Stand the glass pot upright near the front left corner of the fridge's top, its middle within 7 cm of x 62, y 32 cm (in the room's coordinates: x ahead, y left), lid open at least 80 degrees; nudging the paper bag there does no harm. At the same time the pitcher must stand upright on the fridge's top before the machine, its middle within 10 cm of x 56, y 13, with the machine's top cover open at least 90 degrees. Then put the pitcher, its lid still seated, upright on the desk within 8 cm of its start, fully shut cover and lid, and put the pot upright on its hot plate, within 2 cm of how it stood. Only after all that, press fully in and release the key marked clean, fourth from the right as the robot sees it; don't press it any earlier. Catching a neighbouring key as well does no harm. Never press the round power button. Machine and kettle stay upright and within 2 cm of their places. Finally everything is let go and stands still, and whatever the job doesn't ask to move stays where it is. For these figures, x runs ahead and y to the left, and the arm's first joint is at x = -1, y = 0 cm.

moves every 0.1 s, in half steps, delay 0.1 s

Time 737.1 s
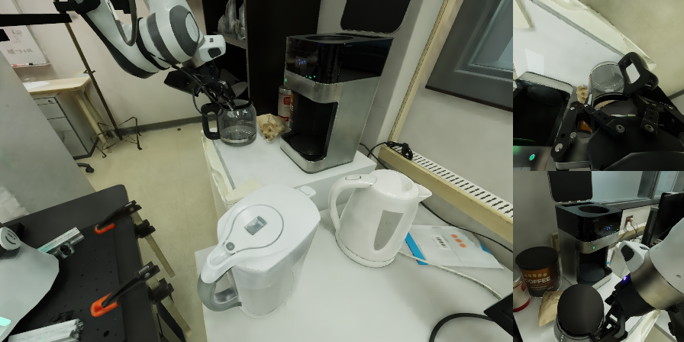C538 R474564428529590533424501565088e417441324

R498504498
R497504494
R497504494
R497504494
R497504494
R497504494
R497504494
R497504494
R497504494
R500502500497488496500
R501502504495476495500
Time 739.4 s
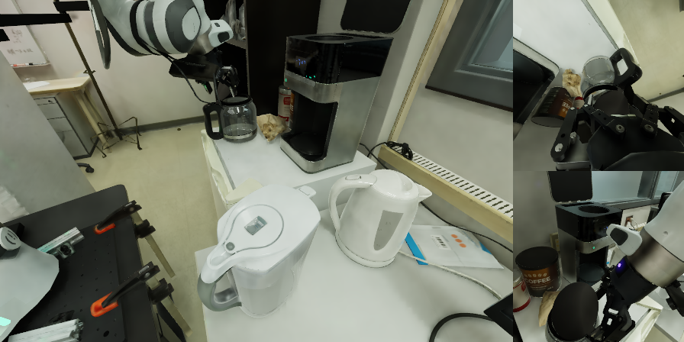C538 R470553434515589543407498536087e419439317

R418458451494492497500
R420472446493494495500
R455456423485496496500
R492434400481498497500
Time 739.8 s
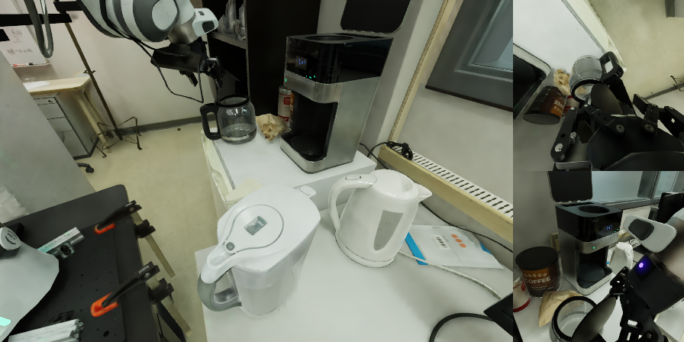C538 R460549432512589544406496533087e411435313

R525416375475500497460
R538406364475498495460
R524428394481498495460
R507450430489498495467
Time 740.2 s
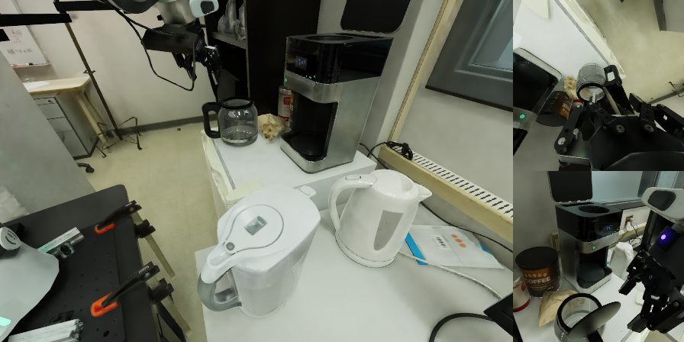C538 R464538417510593535406498534064e396431309

R493476461494498497476
R486492472496496499486
R487500476
R489500477
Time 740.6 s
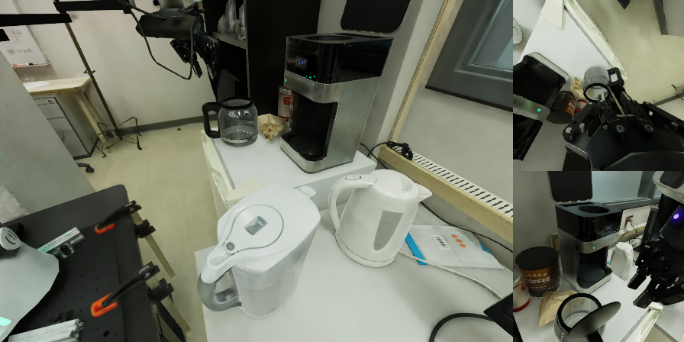C538 R464535415511594534406499533040e389431308

R491496479
R496494484
R499494490
R499496496
